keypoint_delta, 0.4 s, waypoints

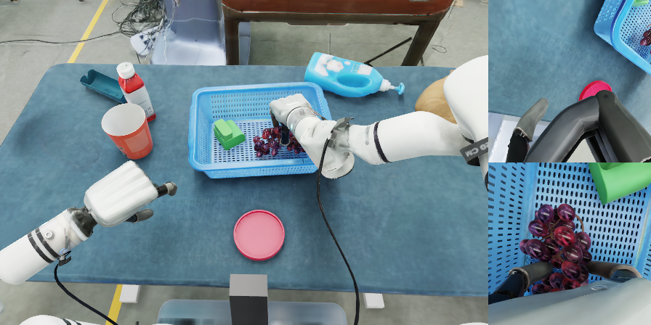R 74 637 507, -17 98 -3, -18 0 98, 40, tips 2 90 127, -12 123 156, -15 77 85, -31 80 76, -49 80 72. L -180 559 286, 40 89 23, 76 -46 45, 51, tips 5 86 129, 21 130 142, 24 82 99, 35 81 74, 51 81 66. Camera 703, -2 83 56, 100 3 0

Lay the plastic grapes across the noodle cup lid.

R496415491494501538508501459t500500500 L500500500505497503495504497t500501499
